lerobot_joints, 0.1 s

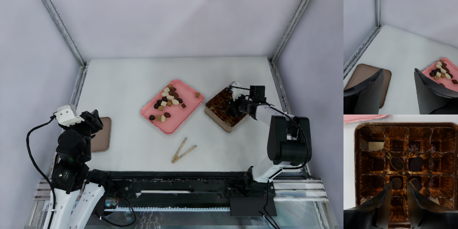R joints -5 92 46 -4 -32 -33, 371 -265 67, 58 48 -66, 65 -76 1, 23. L joints -13 17 37 -23 -26 -13, 214 327 303, 97 23 -6, 23 -95 21, 53. Camera -171 -3 957, 50 3 -87, 0 -100 -3
{"right_j1.pos": -4.6, "right_j2.pos": 92.3, "right_j3.pos": 45.8, "right_j4.pos": -4.0, "right_j5.pos": -31.9, "right_j6.pos": -32.8, "right_grip.pos": 25, "left_j1.pos": -13.2, "left_j2.pos": 17.2, "left_j3.pos": 36.7, "left_j4.pos": -23.3, "left_j5.pos": -26.2, "left_j6.pos": -12.7, "left_grip.pos": 60}

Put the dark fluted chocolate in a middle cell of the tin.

{"right_j1.pos": -4.5, "right_j2.pos": 90.4, "right_j3.pos": 45.3, "right_j4.pos": -5.6, "right_j5.pos": -31.7, "right_j6.pos": -32.8, "right_grip.pos": 24, "left_j1.pos": -13.2, "left_j2.pos": 17.2, "left_j3.pos": 36.7, "left_j4.pos": -23.3, "left_j5.pos": -26.2, "left_j6.pos": -12.7, "left_grip.pos": 60}
